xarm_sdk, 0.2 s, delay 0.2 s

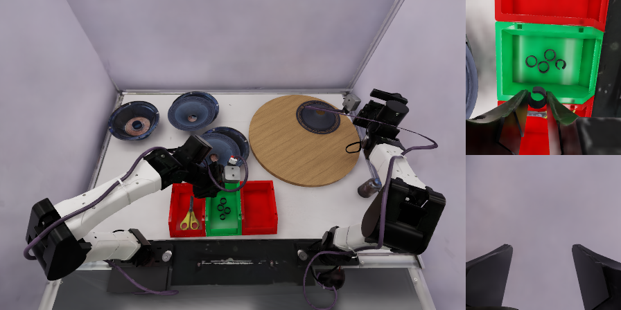R 425 -514 272, 90 -38 -23, 20 -12 97, 70. L 172 63 152, 3 -60 -80, -100 -8 2, 19. Camera -112 10 856, 51 -1 -86, -1 -100 0
right.set_servo_cartesian([425.5, -513.8, 272.0, 103.5, -1.8, 66.8])
right.set_gripper_position(682)
left.set_servo_cartesian([172.2, 63.4, 152.0, 178.7, -37.0, -84.8])
left.set_gripper_position(189)

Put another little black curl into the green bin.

right.set_servo_cartesian([425.4, -513.8, 272.1, 103.3, -1.9, 66.8])
right.set_gripper_position(688)
left.set_servo_cartesian([131.5, 27.6, 118.1, 177.9, -36.0, -92.2])
left.set_gripper_position(52)
